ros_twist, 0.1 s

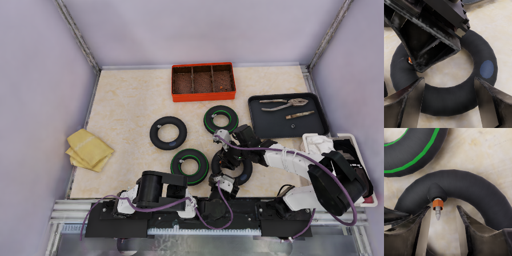R 192 -86 45, 17 65 -74, 88 -43 -18, 33. L 125 -100 54, 88 -47 -10, -47 -88 2, 65. Camera -160 10 979, 48 4 -88, 1 -100 -4

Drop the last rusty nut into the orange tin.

right_twist: {linear: {x: 0.005, y: -0.018, z: -0.015}, angular: {x: 0.27, y: 1.39, z: -1.47}}
right_gripper: {position: 0.034}
left_twist: {linear: {x: 0.000, y: 0.000, z: 0.000}, angular: {x: 0.00, y: 0.00, z: 0.00}}
left_gripper: {position: 0.065}
